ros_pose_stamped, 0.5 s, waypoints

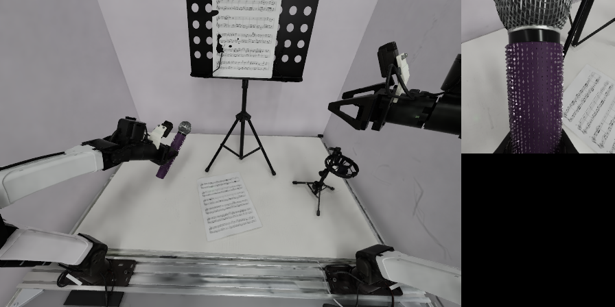R 222 -246 485, 69 70 -18, -71 70 1, 79. L 350 234 207, 68 -44 -59, -52 -85 3, 37. Camera -178 1 665, 76 1 -65, 3 -100 1
right_pose: {position: {x: 0.2223, y: -0.2462, z: 0.4851}, orientation: {x: -0.292, y: 0.710, z: 0.253, w: 0.589}}
right_gripper: {position: 0.0789}
left_pose: {position: {x: 0.3503, y: 0.2340, z: 0.2070}, orientation: {x: 0.860, y: -0.235, z: 0.432, w: 0.136}}
left_gripper: {position: 0.0366}

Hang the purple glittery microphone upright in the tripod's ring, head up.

right_pose: {position: {x: 0.2224, y: -0.2461, z: 0.4849}, orientation: {x: -0.292, y: 0.710, z: 0.253, w: 0.589}}
right_gripper: {position: 0.0797}
left_pose: {position: {x: 0.3408, y: 0.1670, z: 0.2637}, orientation: {x: 0.787, y: -0.262, z: 0.522, w: 0.197}}
left_gripper: {position: 0.0000}
